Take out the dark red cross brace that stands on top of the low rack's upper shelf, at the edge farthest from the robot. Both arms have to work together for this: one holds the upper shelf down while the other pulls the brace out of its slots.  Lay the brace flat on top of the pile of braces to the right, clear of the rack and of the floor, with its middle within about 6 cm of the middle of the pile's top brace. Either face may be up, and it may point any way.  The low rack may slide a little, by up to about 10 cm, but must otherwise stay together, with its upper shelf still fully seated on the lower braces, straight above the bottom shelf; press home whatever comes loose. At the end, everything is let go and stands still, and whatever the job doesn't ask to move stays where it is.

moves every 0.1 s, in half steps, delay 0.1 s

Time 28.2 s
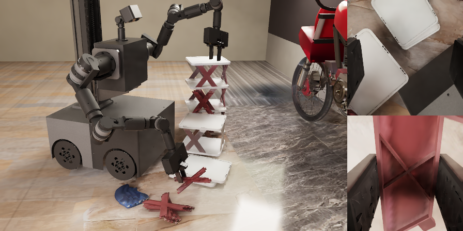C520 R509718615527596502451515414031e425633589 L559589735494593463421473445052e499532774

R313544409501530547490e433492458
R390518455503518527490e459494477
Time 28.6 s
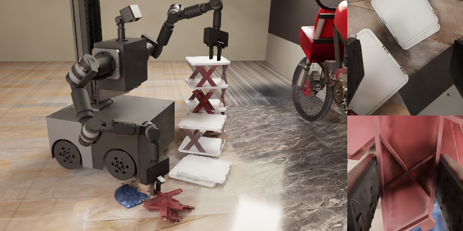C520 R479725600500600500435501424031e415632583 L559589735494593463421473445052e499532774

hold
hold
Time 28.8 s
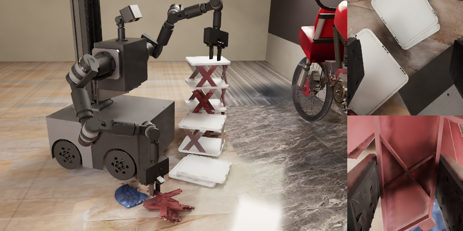C520 R478725600500600501435501424031e415632583 L559589735494593463421473445052e499532774

hold
R504512498e504504504
R510536492e512510514
R510540492e514510515
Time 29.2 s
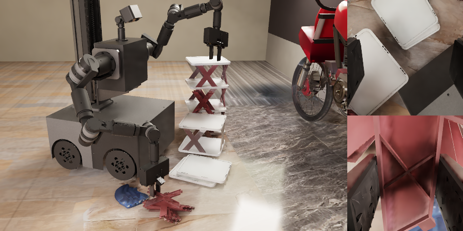C520 R479727599500600501435501424031e416632583 L559589735494593463421473445052e499532774

R506520497e507504507
R501504501
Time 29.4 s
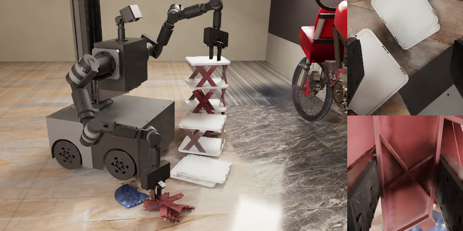C520 R480731599500600501435501424031e417633585 L559589735494593463421473445052e499532774

hold
hold
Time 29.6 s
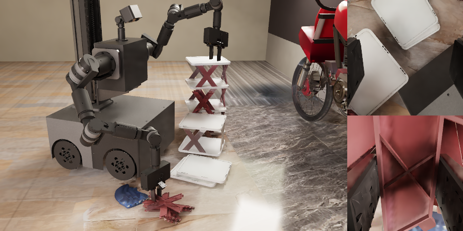C520 R480731599500600501435501424032e417633585 L559589735494593463421473445052e499532774

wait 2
R500502500
R500504500
R500504500
R500504500
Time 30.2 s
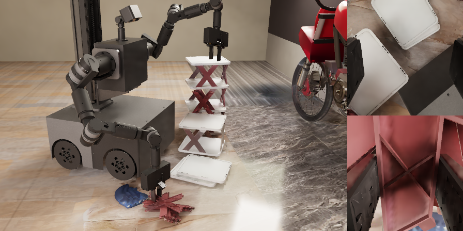C520 R480731599500600501435501424032e417633585 L559589735494593463421473445052e499532774

R500504500
R500504500
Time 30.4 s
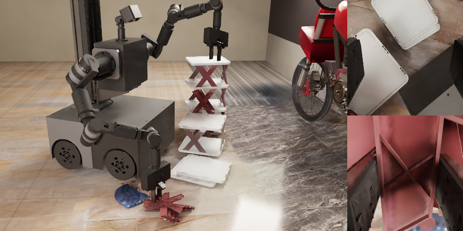C520 R480732599500600501435501424032e417633585 L559589735494593463421473445052e499532774

R500504500
R500506500
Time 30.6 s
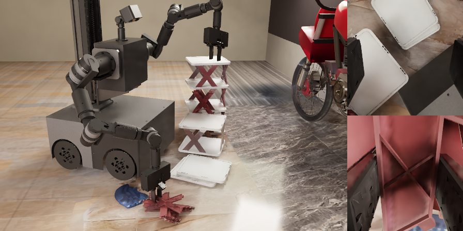C520 R480732599500600501435501424032e417634585 L559589735494593463421473445052e499532774

R500504500
R500504500
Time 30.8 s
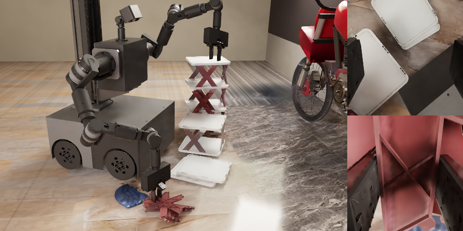C520 R480733599500600501435501424032e418634585 L559589735494593463421473445052e499532774

R500500500
R500500500
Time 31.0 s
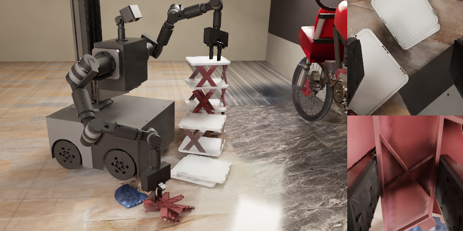C520 R481733599501600501435501424032e418634585 L559589735494593463421473445052e499532774

hold
hold
R500500500500500500514
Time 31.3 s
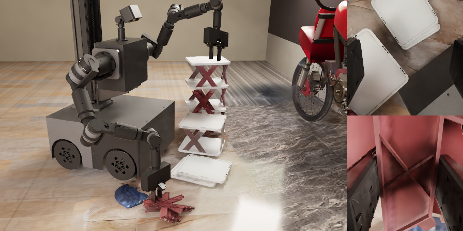C520 R481733599501600501435501424032e418634585 L559589735494593463421473445052e499532774

R500500500500500500512
R500502500500500500507
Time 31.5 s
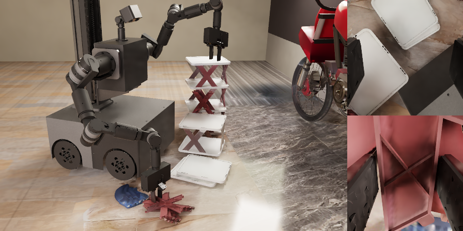C520 R480733599500600501435501424041e418634586 L559589735494593463421473445052e499532774

hold
hold
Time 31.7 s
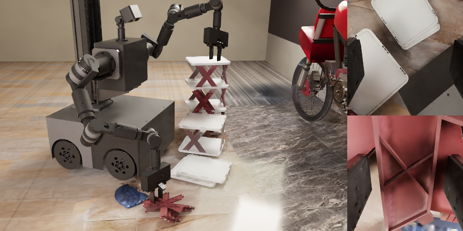C520 R480733599500600501435501424045e418634586 L559589735494593463421473445052e499532774

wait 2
R500470500
R500440500
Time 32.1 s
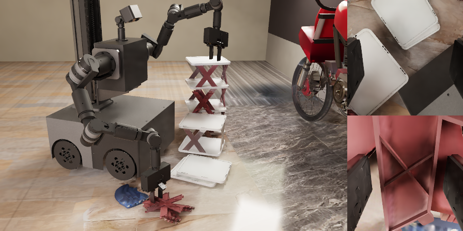C520 R480732599500600501435501424044e417633585 L559589735494593463421473445052e499532774

R500412497
R500394497
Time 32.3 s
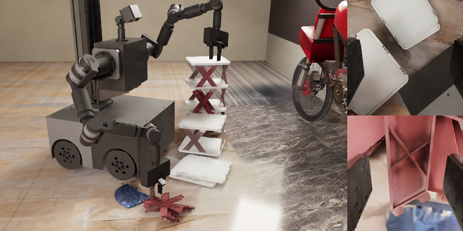C520 R480725599500600501436501423044e417631583 L559589735494593463421473445052e499532774

R501438499
R499486499
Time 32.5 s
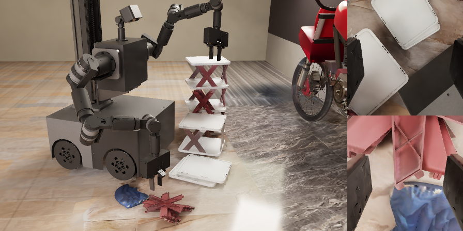C520 R480715599500600501436501423044e416629580 L559589735494593463421473445052e499532774

hold
hold
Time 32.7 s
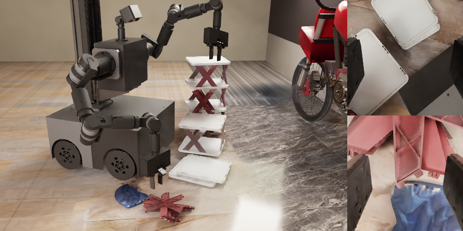C520 R480714599501600501436501424044e416628580 L559589735494593463421473445052e499532774

hold
hold
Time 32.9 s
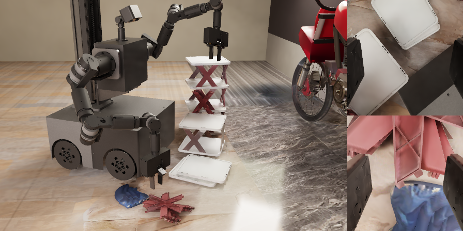C520 R480714599501600501436501424044e416628580 L559589735494593463421473445052e499532774

hold
hold
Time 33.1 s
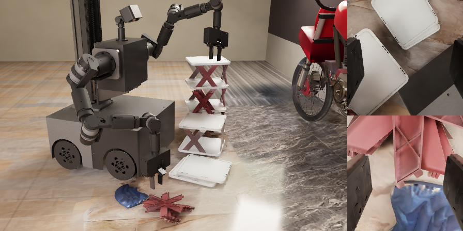C520 R480714599501600501435501424044e416628580 L559589735494593463421473445052e499532774

hold
hold
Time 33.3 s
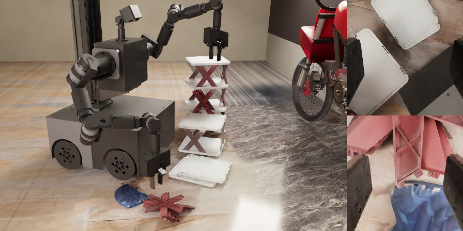C520 R480714599501600501435501424044e416628580 L559589735494593463421473445052e499532774

hold
hold
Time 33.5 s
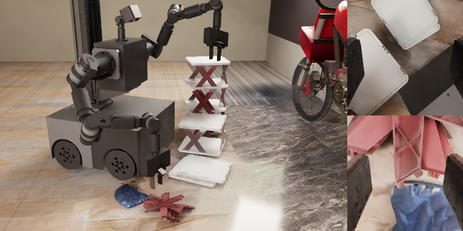C520 R480714599501600501435501424044e416628580 L559589735494593463421473445052e499532774

hold
hold
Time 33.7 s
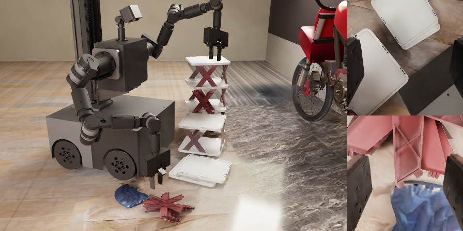C520 R480714599501600501435501424044e416628580 L559589735494593463421473445052e499532774

done
